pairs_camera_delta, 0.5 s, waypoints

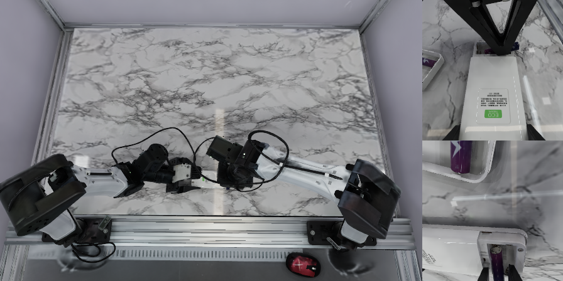R 54 132 833, -19 43 88, 98 17 12, 18. L -46 121 853, 85 20 49, -4 95 -30, 55. Camera 863, 0 -30 -95

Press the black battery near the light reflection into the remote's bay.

R: position x=+2 y=-12 z=-23 rotation rx=+6.0 ry=+2.3 rz=+0.3 grip=-1 | L: position x=+0 y=+0 z=+0 grip=-6
